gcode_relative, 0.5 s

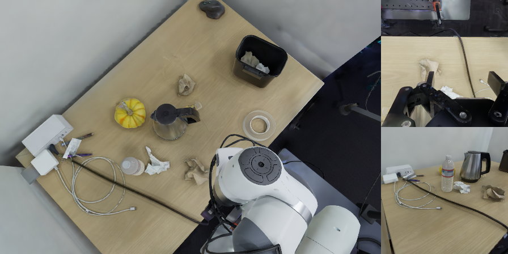R 308 94 309, -8 23 -97, 1 97 23, 88. Camera 397 114 1069, 14 -16 -98, -75 -67 0

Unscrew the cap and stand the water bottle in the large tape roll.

G91 G1 X48.7 Y21.8 Z-8.5 A-2.0 B-1.1 C-0.1 S87.8
